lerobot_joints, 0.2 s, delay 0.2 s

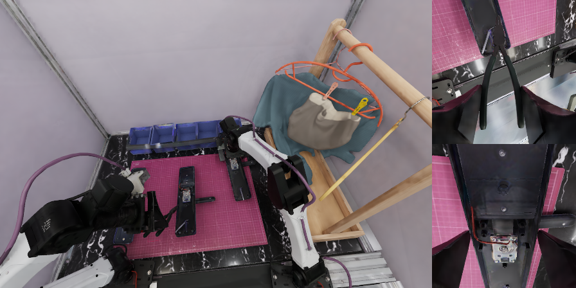R joints 27 133 114 -49 8 13, 463 -82 69, 40 6 -91, 22 -97 4, 86. L joints -43 49 66 -72 4 -47, 108 155 251, 38 -45 -81, -5 -88 47, 51. Camera -45 -30 817, 62 3 -78, 3 -100 -2
{"right_j1.pos": 27.4, "right_j2.pos": 133.2, "right_j3.pos": 114.2, "right_j4.pos": -48.7, "right_j5.pos": 8.1, "right_j6.pos": 12.6, "right_grip.pos": 100, "left_j1.pos": -43.2, "left_j2.pos": 48.5, "left_j3.pos": 65.9, "left_j4.pos": -71.8, "left_j5.pos": 4.3, "left_j6.pos": -47.1, "left_grip.pos": 59}

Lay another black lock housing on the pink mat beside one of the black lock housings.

{"right_j1.pos": 27.4, "right_j2.pos": 133.1, "right_j3.pos": 112.8, "right_j4.pos": -47.2, "right_j5.pos": 7.9, "right_j6.pos": 12.1, "right_grip.pos": 100, "left_j1.pos": -43.2, "left_j2.pos": 48.5, "left_j3.pos": 65.9, "left_j4.pos": -71.8, "left_j5.pos": 4.3, "left_j6.pos": -47.1, "left_grip.pos": 12}
